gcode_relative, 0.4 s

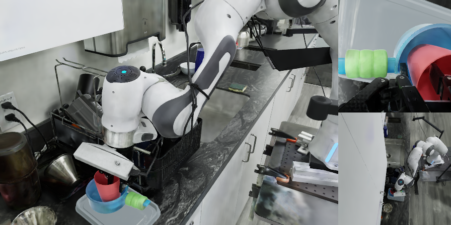R 543 475 225, 16 1 -99, 98 8 16, 29. Camera 159 918 776, 39 -78 -49, -89 -45 1

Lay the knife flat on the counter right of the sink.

G91 G1 X-0.4 Y-1.6 Z32.4 A0.0 B0.2 C0.1 S28.3
